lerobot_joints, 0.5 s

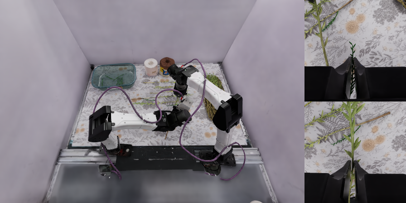R joints 39 113 107 -70 18 50, 336 -68 146, 37 -11 -92, -24 -97 2, 6. L joints -74 92 64 -17 -35 -27, 197 -67 137, 71 -39 -58, -51 -86 -4, 4. Camera -145 41 850, 51 7 -86, 9 -100 -3
{"right_j1.pos": 38.7, "right_j2.pos": 113.2, "right_j3.pos": 106.6, "right_j4.pos": -70.3, "right_j5.pos": 17.8, "right_j6.pos": 50.5, "right_grip.pos": 7, "left_j1.pos": -73.6, "left_j2.pos": 92.3, "left_j3.pos": 64.5, "left_j4.pos": -17.2, "left_j5.pos": -34.6, "left_j6.pos": -27.0, "left_grip.pos": 5}

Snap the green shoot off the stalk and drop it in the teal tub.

{"right_j1.pos": 38.7, "right_j2.pos": 113.3, "right_j3.pos": 106.8, "right_j4.pos": -70.0, "right_j5.pos": 17.7, "right_j6.pos": 50.7, "right_grip.pos": 0, "left_j1.pos": -82.0, "left_j2.pos": 92.9, "left_j3.pos": 82.5, "left_j4.pos": -44.2, "left_j5.pos": -44.7, "left_j6.pos": -44.2, "left_grip.pos": 0}
